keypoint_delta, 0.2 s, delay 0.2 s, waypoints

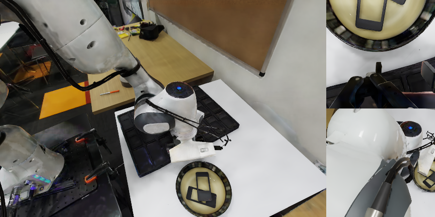R 35 598 311, 6 100 -1, -99 6 -11, 63. Camera 696, -7 71 70, 100 10 0

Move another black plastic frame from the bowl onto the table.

R549502405512496482503502511
